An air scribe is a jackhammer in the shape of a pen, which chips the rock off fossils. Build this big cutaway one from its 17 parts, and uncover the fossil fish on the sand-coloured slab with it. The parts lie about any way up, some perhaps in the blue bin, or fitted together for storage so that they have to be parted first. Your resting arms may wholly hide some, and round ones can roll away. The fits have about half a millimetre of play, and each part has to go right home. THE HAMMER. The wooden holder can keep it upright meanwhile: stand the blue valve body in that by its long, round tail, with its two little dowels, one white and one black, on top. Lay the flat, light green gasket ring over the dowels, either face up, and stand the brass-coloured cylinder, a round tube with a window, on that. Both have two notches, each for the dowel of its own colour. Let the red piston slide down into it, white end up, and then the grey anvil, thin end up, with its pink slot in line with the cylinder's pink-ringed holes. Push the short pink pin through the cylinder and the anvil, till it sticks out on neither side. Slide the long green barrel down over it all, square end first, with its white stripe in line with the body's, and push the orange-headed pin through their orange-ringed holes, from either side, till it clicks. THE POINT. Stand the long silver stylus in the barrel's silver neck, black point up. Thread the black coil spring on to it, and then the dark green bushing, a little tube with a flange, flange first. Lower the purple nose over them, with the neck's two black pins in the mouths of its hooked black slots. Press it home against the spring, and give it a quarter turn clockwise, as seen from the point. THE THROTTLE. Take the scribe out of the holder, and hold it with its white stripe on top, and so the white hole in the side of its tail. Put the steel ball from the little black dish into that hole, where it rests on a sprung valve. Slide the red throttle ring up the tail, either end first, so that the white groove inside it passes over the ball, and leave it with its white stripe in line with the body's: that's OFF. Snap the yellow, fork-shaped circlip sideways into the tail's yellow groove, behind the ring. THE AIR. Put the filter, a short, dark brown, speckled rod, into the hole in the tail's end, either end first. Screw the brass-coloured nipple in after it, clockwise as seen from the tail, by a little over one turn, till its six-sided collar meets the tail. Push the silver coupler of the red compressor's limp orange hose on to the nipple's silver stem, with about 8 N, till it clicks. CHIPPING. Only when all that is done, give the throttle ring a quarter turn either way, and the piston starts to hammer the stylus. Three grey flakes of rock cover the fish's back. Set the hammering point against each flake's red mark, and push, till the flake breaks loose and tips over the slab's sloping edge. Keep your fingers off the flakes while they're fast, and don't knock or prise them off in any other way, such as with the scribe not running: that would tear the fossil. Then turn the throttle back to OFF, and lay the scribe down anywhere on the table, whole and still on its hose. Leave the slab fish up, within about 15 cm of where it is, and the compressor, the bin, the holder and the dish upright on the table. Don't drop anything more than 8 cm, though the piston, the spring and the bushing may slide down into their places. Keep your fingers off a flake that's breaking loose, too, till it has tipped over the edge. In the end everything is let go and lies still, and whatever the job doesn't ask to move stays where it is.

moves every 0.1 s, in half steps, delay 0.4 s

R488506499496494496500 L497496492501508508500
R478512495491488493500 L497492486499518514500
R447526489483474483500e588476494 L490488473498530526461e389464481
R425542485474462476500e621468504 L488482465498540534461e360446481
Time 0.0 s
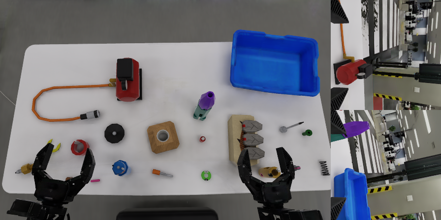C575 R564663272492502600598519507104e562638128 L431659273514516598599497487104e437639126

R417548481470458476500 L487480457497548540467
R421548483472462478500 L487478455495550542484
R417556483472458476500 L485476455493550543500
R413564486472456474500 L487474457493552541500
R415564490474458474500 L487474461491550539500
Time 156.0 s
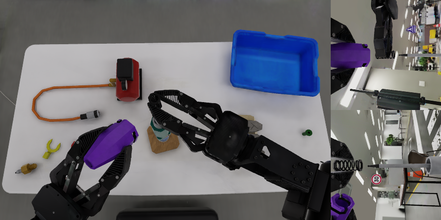C575 R490600281413502549451502413020e619594205 L477591263561474575422500563043e367586179

hold
R500500498
R502502498500500502490
R502506498
R504512498500500502490
R502512498
R502514500
R502512502
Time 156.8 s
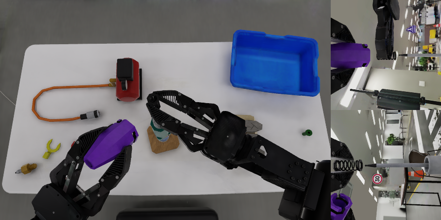C575 R490601281413501549451501413020e619596205 L477591263561474575422500563043e367586179

R500512500
R500510500
R500506500
hold
hold
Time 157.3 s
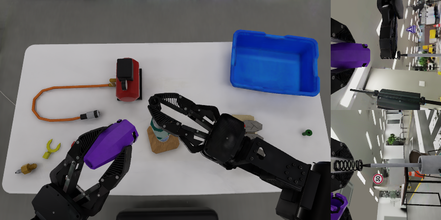C575 R490604280413500549451501413020e619597204 L477591263561474575422500563043e367586179

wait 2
R500514500
R500528500
R502546500
R502556500
R502562500
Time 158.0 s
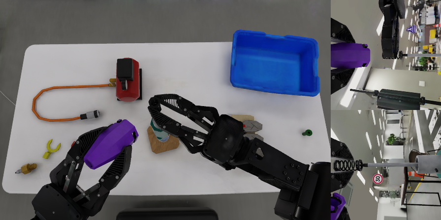C575 R490605280413500549451501413020e619598204 L477591263561474575422500563043e367586179

R500560500
R500538502
R502532502
R502530500
R500536500
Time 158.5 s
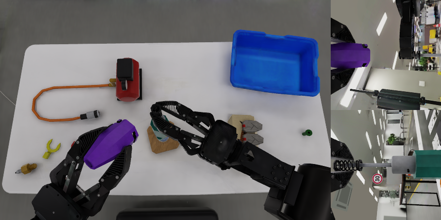C575 R490617280413500549451502413020e618602204 L477591263561474575422500563043e367586179

R500528500
R502522500
R502518500
R500516500
R500516500
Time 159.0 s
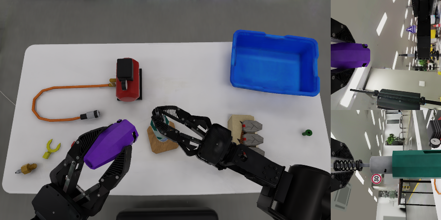C575 R490625281413500549451501413020e616606204 L477591263561474575422500563043e367586179

R500514500
R500512500
R500510500
R500506500
hold
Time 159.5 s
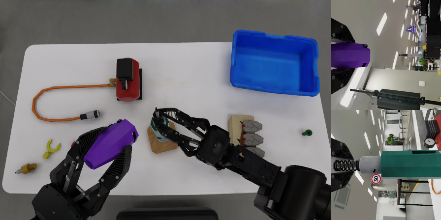C575 R491629281413500549451501413020e615607203 L477591263561474575422500563043e367586179

hold
hold
R500500500500500500514
R500500500500500500513
R500500500500500500510
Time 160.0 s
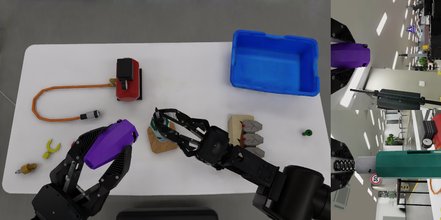C575 R491631281413500549451501413020e615608203 L477591263561474575422500563043e367586179

hold
hold
hold
hold
hold
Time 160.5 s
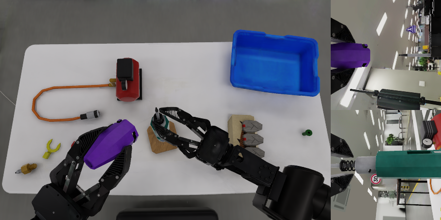C575 R491631281413500549451501413031e615608203 L477591263561474575422500563043e367586179

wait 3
R508500495
R517500491
R541500477500500498500
R558498466500502496500
R579490455497506482510
R591480446496510470510
R599466447496512466507
R597464448492512464500
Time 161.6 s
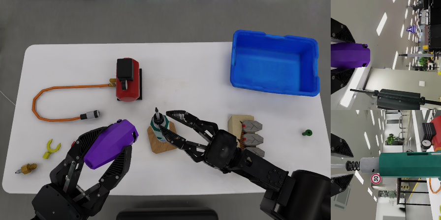C575 R498630277413501549451502413031e620600196 L477591263561474575422500563043e367586179

R597470454489510461500
R597472457489508461500
R600480465488508463500e464376404
R598486469488508463500e453388419
R606500473481506457500
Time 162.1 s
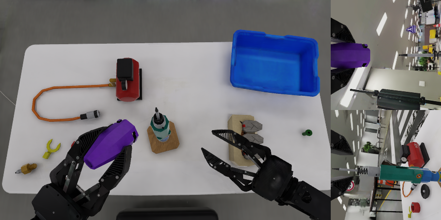C575 R522627265422529556445511417040e627574175 L477591263561474575422500563043e367586179

R617504476479504455500
R619508488479502455500
R618518492477500455500
R612528499477498455500e481450539
R611534507477496453500e486454561
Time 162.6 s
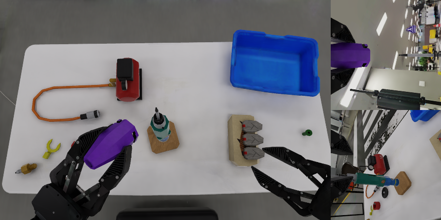C575 R549625255442563552447519417040e619546154 L477591263561474575422500563043e367586179

R599544508475494456500
R587548514477492457500
R581558519477490455500
R580566523475488454500
R570574525475488456500
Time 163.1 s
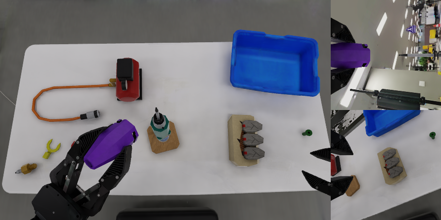C575 R579633253474590534457521412040e613534160 L477591263561474575422500563043e367586179

R560576528479488457500
R550574531481488459500
R542574529481488461500
R538582536483488457500
R537592540483488453500
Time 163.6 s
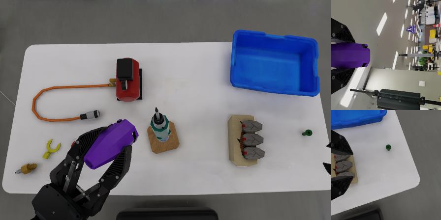C575 R601648259512598514473517405040e610533190 L477591263561474575422500563043e367586179

R527602540483488453500
R523608543483488451500
R515610541485490453500
R511610541487490453500
R506596536489492459500
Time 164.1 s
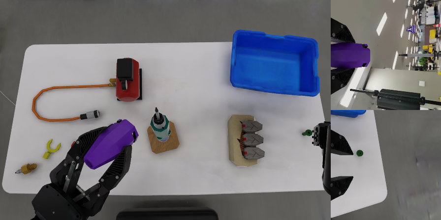C575 R614668270550587504489511401040e592546226 L477591263561474575422500563043e367586179

R504582536494494464500
R506556528498496472500
R501540518499496482500e475594480
R503518510499498490500e499546488
R500510496
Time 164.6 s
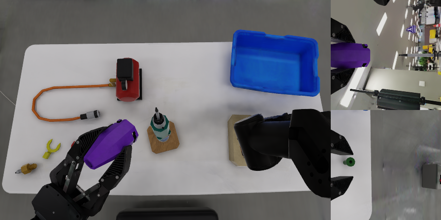C575 R617693281580560501500501400040e564584247 L477591263561474575422500563043e367586179

hold
hold
hold
hold
hold
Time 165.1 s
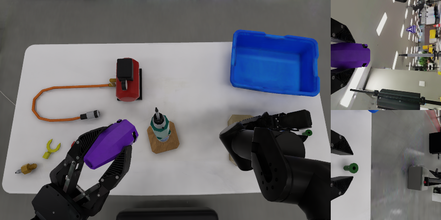C575 R618699284587550502502500400040e557602244 L477591263561474575422500563043e367586179

R506504500
R514510497
R526516492
R530518494e532518492
R528516494e531518490
R517516489
R512512495
R514508499
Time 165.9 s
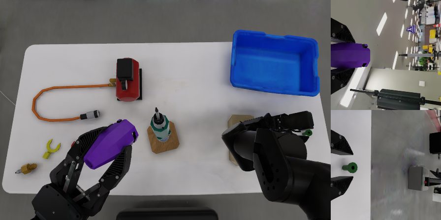C575 R621701285587550502503500400040e558603244 L477591263561474575422500563043e367586179

R516508497
R516508499e522510493
R514506499e522510493
R509508491
R506506498
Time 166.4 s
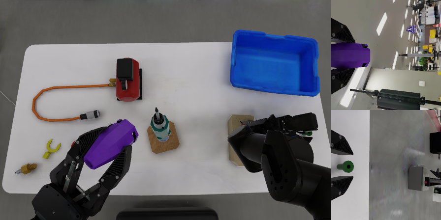C575 R625704284586550502502500400040e562606242 L477591263561474575422500563043e367586179

R506504498500500500472
R504502498500500500472
R502502498500500500479
R502502498500500500489
R502502498500500500489
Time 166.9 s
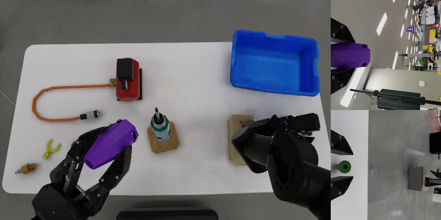C575 R627705284587550502502500400037e565608241 L477591263561474575422500563043e367586179

R502502498500500500489
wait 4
R500494500
R500488500
R494464502501500508490
R488440505501502514490
R467426510502506530490
R447428512503504546490
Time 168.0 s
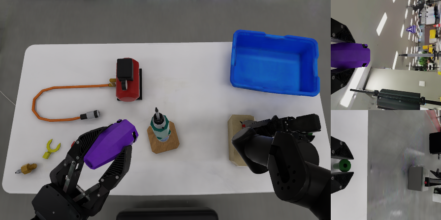C575 R627705283587550502503500400023e567606241 L477591263561474575422500563043e367586179

R431414515506504560490
R421408511504506568490
R419402515506506568490
R423404513506504566490
R422402509506502566490
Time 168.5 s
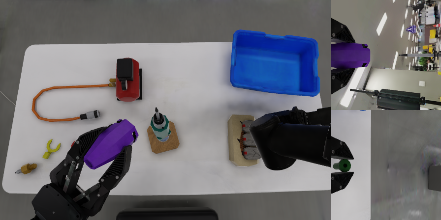C575 R620692284570571501501500400023e580581242 L477591263561474575422500563043e367586179

R422396509508500566490
R425400511508500562490
R428406509506500558490
R426406509506500558490
R422404509508498558490
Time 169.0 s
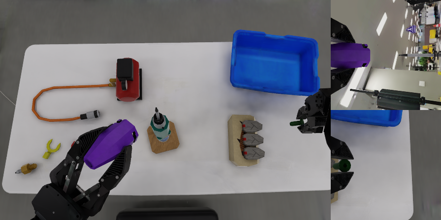C575 R598669285515599502497502400023e605555221 L477591263561474575422500563043e367586179

R422406507506496556490e524518462
R424408505506496554490e514516475
R424410503503496552490
R420412499501494552490
R414414498502492554490
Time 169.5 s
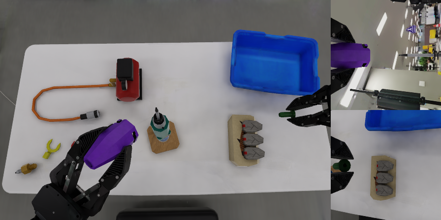C575 R578647286462592505498505400023e619558203 L477591263561474575422500563043e367586179

R412418496502492554490
R413430494499492550490
R417438493497492546490
R413446492495492546490
R405448490495492548490
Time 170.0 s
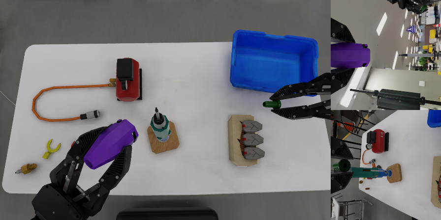C575 R555623285422563504501508400023e621562201 L477591263561474575422500563043e367586179

R399458489493494549490
R397464487493494549490
R395476485491494551490
R393486487491496551490
R395500487489500549490
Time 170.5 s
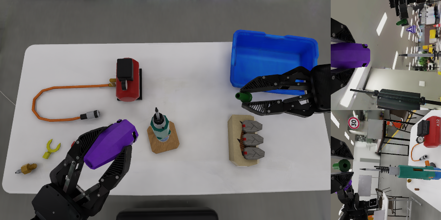C575 R531607284402522497504507400023e618567208 L477591263561474575422500563043e367586179

R399504489489502547490
R441508492494500526490
R482508497497498508490
R503498508
hold
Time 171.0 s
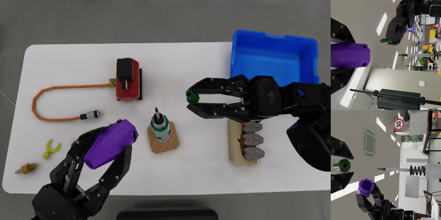C575 R504601281403476496503504400023e609577223 L477591263561474575422500563043e367586179

R500498504
hold
hold
hold
R462508499497502518490
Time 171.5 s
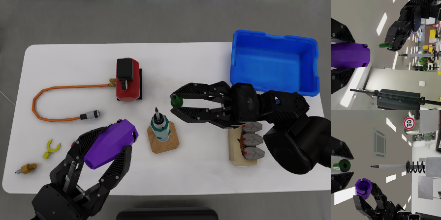C575 R500602280405468496504503400023e604583228 L477591263561474575422500563043e367586179

R426516495496506536490
R437532488494502526490
R474528498495502512490
R496510504
R498506498
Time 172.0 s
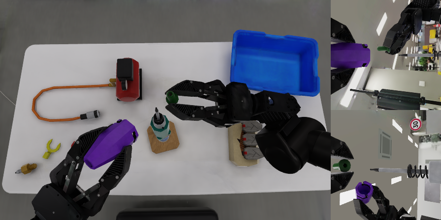C575 R492602280410456497502503400023e600588231 L477591263561474575422500563043e367586179

hold
hold
hold
hold
R502504500
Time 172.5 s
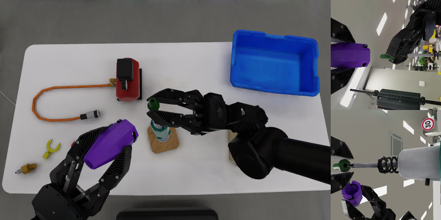C575 R489606280413451499501500400023e593597234 L477591263561474575422500563043e367586179

R504506500
R504510500
R504512500
R502512502
R500510502
R500510500
R500510500
R500508500
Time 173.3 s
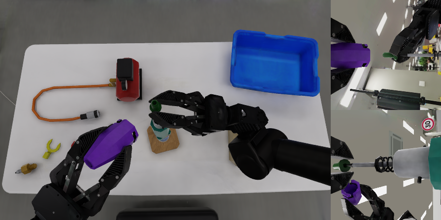C575 R490608280413451499501500400023e593598234 L477591263561474575422500563043e367586179

R500506500
R500504500
hold
hold
hold
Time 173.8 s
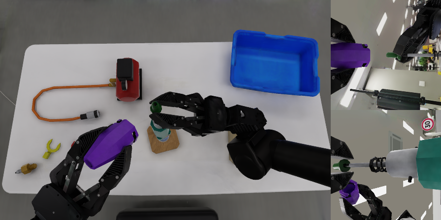C575 R490610280413451499501500400023e592600234 L477591263561474575422500563043e367586179

R500510502
R500520502
R500538500
R500546500
R500532500
R500526502
R502524502
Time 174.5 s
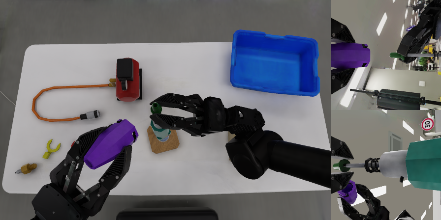C575 R490613280413451499501501400023e591602234 L477591263561474575422500563043e367586179

R500528500
R500516502
R500514500
R500516500
R500518500
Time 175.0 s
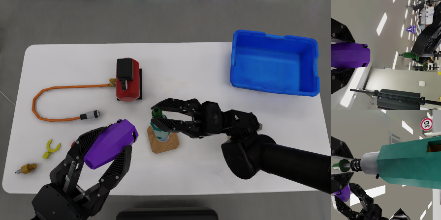C575 R490621280413451499501500400023e588607233 L477591263561474575422500563043e367586179

R500516502
R500514502
R500510500
R500508500
R500504500
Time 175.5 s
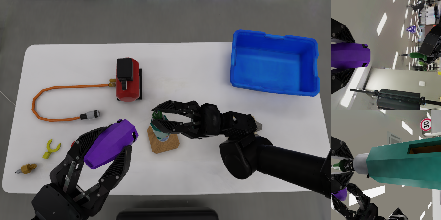C575 R490625280413451499501500400023e586610233 L477591263561474575422500563043e367586179

hold
hold
hold
R500500500500500500514
R500500500500500500513
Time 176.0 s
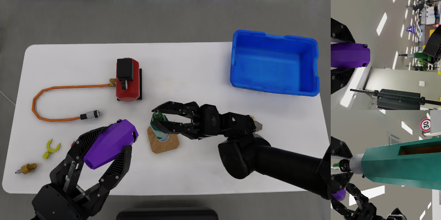C575 R490627280413451499501500400023e585612232 L477591263561474575422500563043e367586179

R502500500500500500510
hold
hold
hold
hold
hold
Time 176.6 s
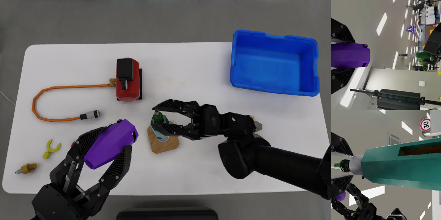C575 R490627280413451499501500400034e585612232 L477591263561474575422500563043e367586179

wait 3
R506504500
R512508501
R532516504502500498500
R550522505502500494500
R549504509503500480532
R535482510506496468532
R521468509511488453523
R513474509512482445508
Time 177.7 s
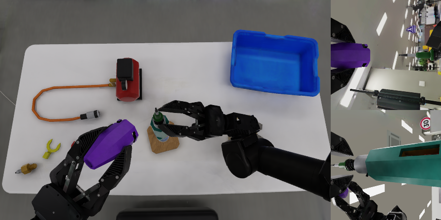C575 R495629280412452498502501400035e588610231 L477591263561474575422500563043e367586179

R513496511514478445500
R509520511513476449500
R505558510513472447500
R501584510514468445500
R497598510513472453500
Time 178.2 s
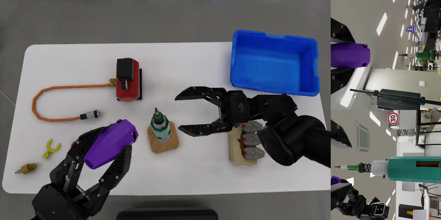C575 R502627282402487488512504401065e597591232 L477591263561474575422500563043e367586179

R495602508511476461500
R492614503510478463500
R488618503510478467500
R490588501509484477500
R496560500505492486500
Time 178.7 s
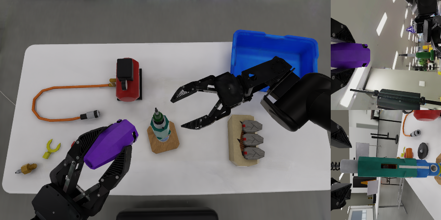C575 R501647284414535463540503408065e585583240 L477591263561474575422500563043e367586179

R502528502503496492500
R502512498
R504504500
R504504500
R502504500
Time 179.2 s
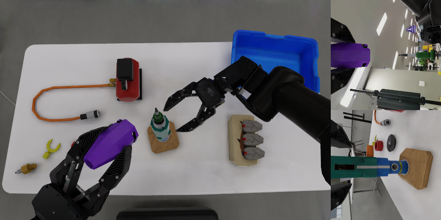C575 R499665284425550457550500414065e572591245 L477591263561474575422500563043e367586179

hold
hold
hold
R494506494
R487510491
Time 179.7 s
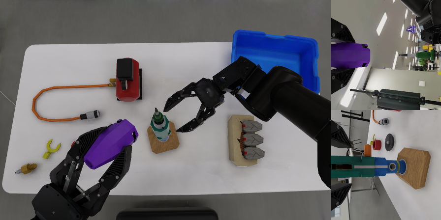C575 R499666284426551456551500414065e572591245 L477591263561474575422500563043e367586179

R477516485
R473518484
R477518481
R485512487
R487510491
R487510493
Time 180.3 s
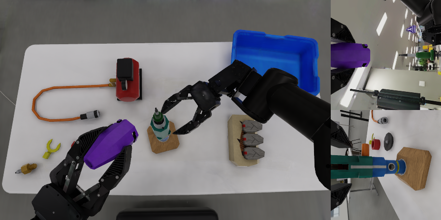C575 R496668283427552456551500414065e571591245 L477591263561474575422500563043e367586179

R487510491500502500500
R487508491
R491504493
R492502499
R492502499
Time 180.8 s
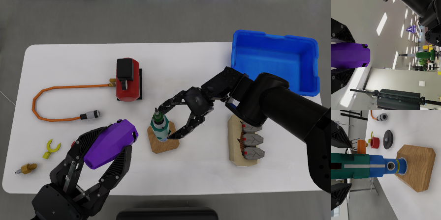C575 R492671280426552456551500414065e569592245 L477591263561474575422500563043e367586179

R494502498500500500470
R498502500500500500470
R498502500500500500477
R500500500500500500490
R500500500500500500490
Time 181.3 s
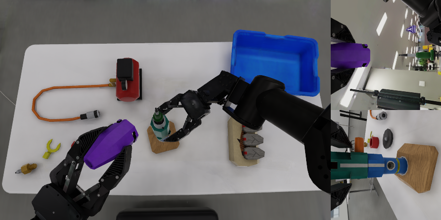C575 R490673279426552457551500414062e569592245 L477591263561474575422500563043e367586179

R500500500500500500490
hold
Re508506497
Re508506497
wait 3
R500500506498532502490 L504502506492498505490
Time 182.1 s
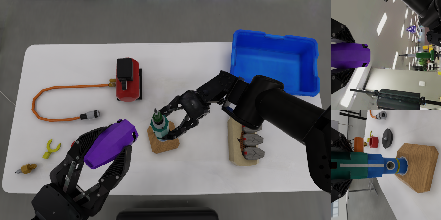C575 R490673279427552456551500414046e569592245 L477591263561474575422500563043e367586179

R503500510496562506490 L509504511485496509490
R500500500500500500490 L500500500500500500490
R500500500500500500490 L500500500500500500490
R489502511502508502490 L500518506492498505490
R500500506500506500490 L502494500
